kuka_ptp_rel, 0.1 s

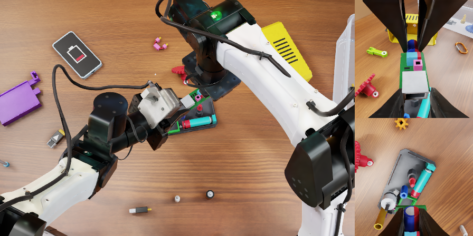R joints 33 117 107 -80 3 86, 333 -43 150, 3 -3 -100, -81 -58 -1, 13. L joints -27 81 25 33 30 12, 296 14 138, 50 -79 -35, -84 -54 1, 21. Camera 19 35 906, 31 -2 -95, -1 -100 1

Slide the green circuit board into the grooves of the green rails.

R: PTP_REL {A1 0.06, A2 -0.06, A3 -0.03, A4 -0.16, A5 -0.44, A6 -0.20}
R: GRIP(0.0)
L: GRIP(0.0)
